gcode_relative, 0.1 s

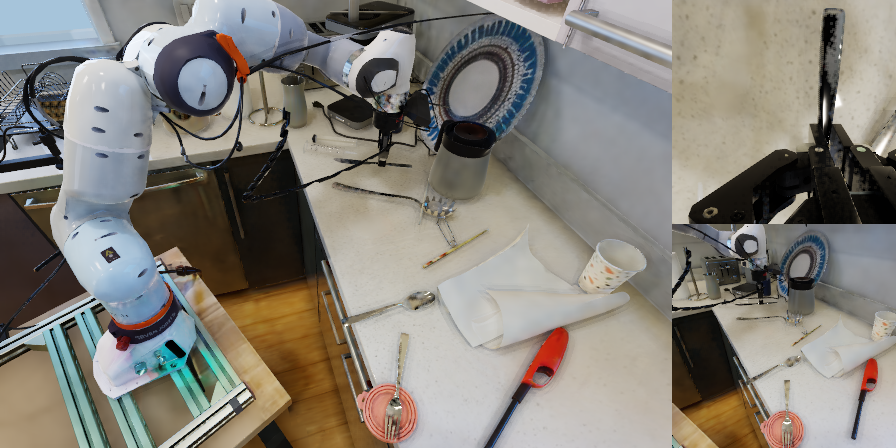R 686 -28 74, 0 1 -100, -75 -66 -1, 11. Camera 38 -571 658, 46 53 -71, 75 -66 0

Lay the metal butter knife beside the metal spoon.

G91 G1 X0.0 Y0.0 Z0.0 A0.0 B0.0 C0.0 S0.0
